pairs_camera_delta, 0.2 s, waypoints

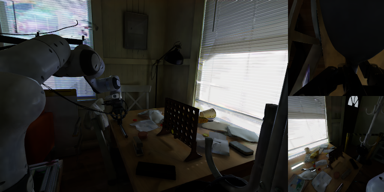R -174 192 1010, 16 98 -15, 94 -11 32, 21. Camera 430, 2 -98 -21

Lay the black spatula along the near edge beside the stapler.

position x=-3 y=+2 z=+6 rotation rx=-0.2 ry=-0.6 rz=+1.4 grip=-21
